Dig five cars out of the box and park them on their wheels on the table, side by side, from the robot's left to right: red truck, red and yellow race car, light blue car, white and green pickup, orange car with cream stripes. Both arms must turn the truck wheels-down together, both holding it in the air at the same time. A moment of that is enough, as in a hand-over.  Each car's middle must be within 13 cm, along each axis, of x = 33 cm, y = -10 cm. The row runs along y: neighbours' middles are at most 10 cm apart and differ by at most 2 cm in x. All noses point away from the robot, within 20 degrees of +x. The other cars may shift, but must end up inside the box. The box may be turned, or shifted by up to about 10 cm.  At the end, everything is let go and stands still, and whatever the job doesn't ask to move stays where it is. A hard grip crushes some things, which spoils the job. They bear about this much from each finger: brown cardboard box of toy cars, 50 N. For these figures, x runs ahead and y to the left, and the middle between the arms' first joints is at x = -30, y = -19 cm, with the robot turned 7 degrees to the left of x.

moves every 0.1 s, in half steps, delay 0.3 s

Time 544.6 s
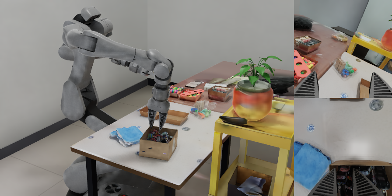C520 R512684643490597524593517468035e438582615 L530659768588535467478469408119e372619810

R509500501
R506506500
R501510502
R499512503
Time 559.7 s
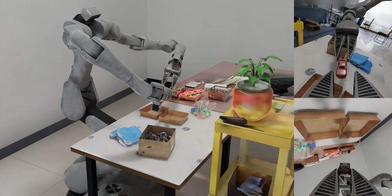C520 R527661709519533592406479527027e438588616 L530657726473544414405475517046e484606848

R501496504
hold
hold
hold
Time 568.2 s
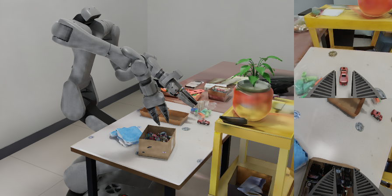C520 R522676643533593518594469490037e413569611 L568678709572557461453499412037e469654810

R494510494502528516500 Le496506489
R495510493500520513500 Le495506487
R495508493500514511500 L497500497
R497506497502518510500
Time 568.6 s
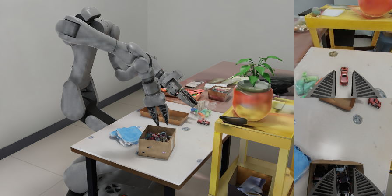C520 R520677642525596514594479473037e420566612 L568678710573557462453500411037e469654809

R497506497500512506500e515506501
R497506497
R496504499
hold
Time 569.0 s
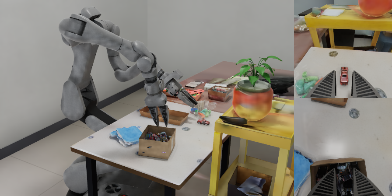C520 R520678641521597512592484464037e424565612 L568678710572557462453500412037e468654809

hold
hold
hold
hold
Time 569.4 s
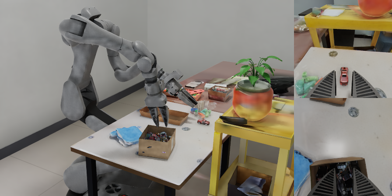C520 R520679641521597512592485463037e425566612 L568678710572557462453500412037e468654808

R501504502
R499510503
R499512504500502500500
R499512504
R500510506
R500510506501502502500
R500510506
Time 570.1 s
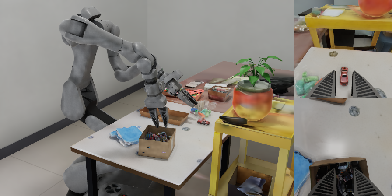C520 R520681641521597511592485463037e425567612 L568678710572557462453500412037e468654808

R503512501
R503512501
R503512503
R504510505
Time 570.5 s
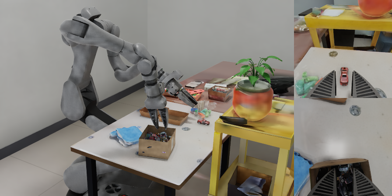C520 R520683642520597511591485462037e427568612 L568678710572557462453500412037e468654808

R504510505
R504510505
R505510507
R506510506
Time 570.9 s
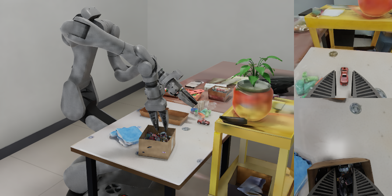C520 R520685641520597511591485462037e428568613 L568678710572557462453500412037e468654808

R506510506
R505510507
R505510507
R505510507
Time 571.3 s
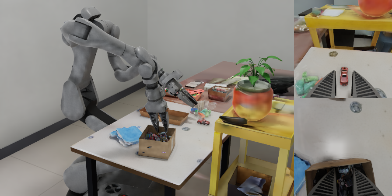C520 R520687642520597511591485462037e429569613 L568678710572557462453500412037e468654808

R505510507
R504510505
R504506505502500499494
R504502505501500497494
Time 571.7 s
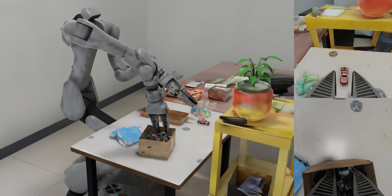C520 R521689642520597511591485462037e429570613 L568678710572557462453500412037e468654808

R504500505501500497488
R501500504502500499488
R503500501500500500488
R503500501500500500488
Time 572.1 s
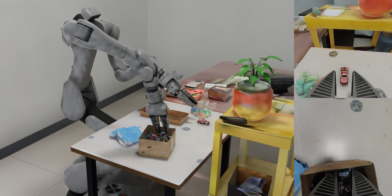C520 R521690643521597511591485462026e430571613 L568678710572557462453500412037e468654808

R501500502500500500494
R501500502500500500494
R500500500500500500494
R498494501500500500504
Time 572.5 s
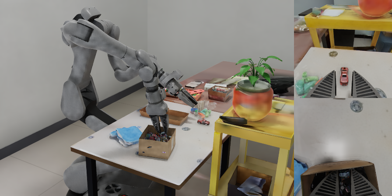C520 R521690643521597511591485462025e430571613 L568678710572557462453500412037e468654808

R497490499
R494476496
R491464493
R490446491
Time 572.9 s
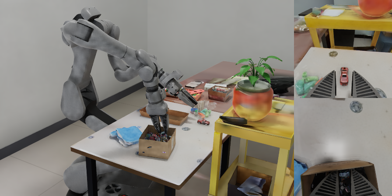C520 R521689643521597511591485462025e429570613 L568678710572557462453500412037e468654808

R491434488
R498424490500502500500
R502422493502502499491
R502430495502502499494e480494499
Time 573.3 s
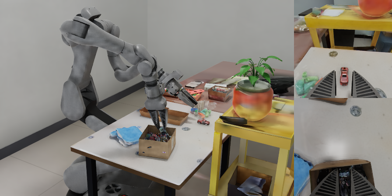C520 R519680643520597512591486462017e426567612 L568678710572557462453500412037e468654808

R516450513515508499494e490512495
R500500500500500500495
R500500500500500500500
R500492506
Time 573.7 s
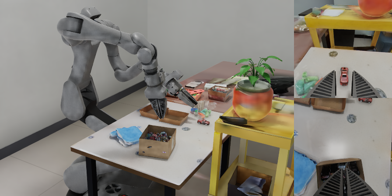C520 R521666643521596516590487459004e423564612 L568678710572557462453500412037e468654808

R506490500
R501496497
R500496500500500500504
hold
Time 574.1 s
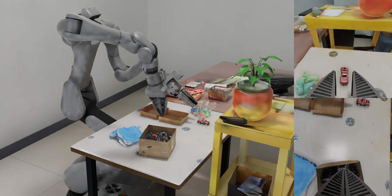C520 R521667643521596516590487459000e423565612 L568678710572557462453500412037e468654808

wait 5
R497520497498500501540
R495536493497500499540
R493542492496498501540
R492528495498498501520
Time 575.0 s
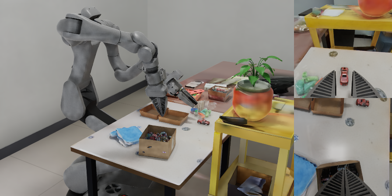C520 R521667644521596516590487459014e423565612 L568678710572557462453500412037e468654808

R496524495496498501511
R494526496
R494526494
R493522492496500501500
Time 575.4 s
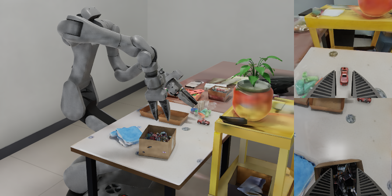C520 R520672643521597515591486460054e423567612 L568678710572557462453500412037e468654808

R496520495
R494520494496498501500
R494520494
R496518495
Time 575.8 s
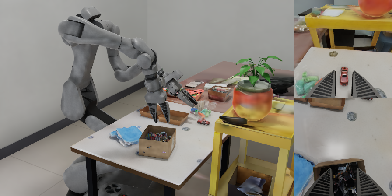C520 R520675642521597513591486461054e424567612 L568678710572557462453500412037e468654808

R496516495
R497512497
R499508496
R499506496
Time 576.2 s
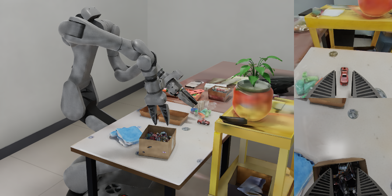C520 R519677642521597513591486461054e424568612 L568678710572557462453500412037e468654808

R497506497
R497506497
R499504498
hold
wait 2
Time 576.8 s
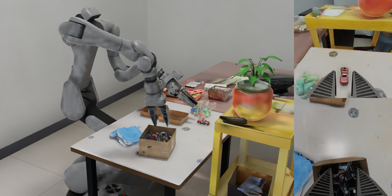C520 R519678642520597512591486461054e424568612 L568678710572557462453500412037e468654808

hold
R500506500497502499494
R501510502497506499494
R498512505501508502488
R499506504501504502488
R501506502500504500492
R501506502500506500500
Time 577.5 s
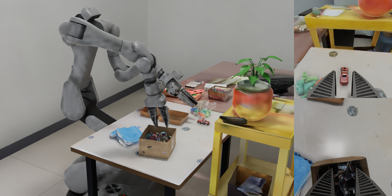C520 R519680642521597511590485459044e425569612 L568678710572557462453500412037e468654808

R499508504503506501500
R499506504
R501506504
R504506505
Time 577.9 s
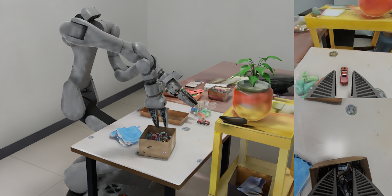C520 R520682642521597510589485457036e426569612 L568678710572557462453500412037e468654808

R503508503
R501504504
R504502505
R505506507
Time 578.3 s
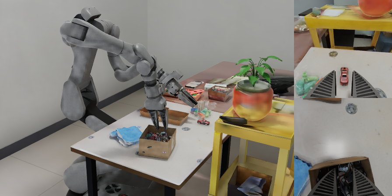C520 R520684641521597510589485456036e426570612 L568678710572557462453500412037e468654808

R505508507
R503504508
R505502507
R505504507
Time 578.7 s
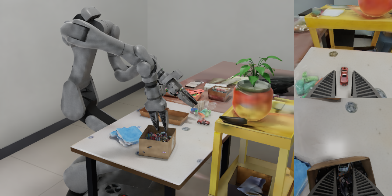C520 R520686641521597510589485456036e427571612 L568678710572557462453500412037e468654808

R505508507
R505504507
R505504507
R505506507
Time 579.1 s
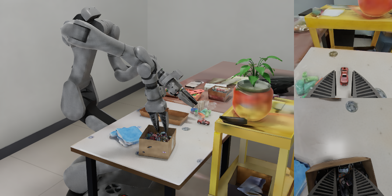C520 R520687642521597510589485456036e428571612 L568678710572557462453500412037e468654808

R505508507
R504504505
R504504505
R505506507
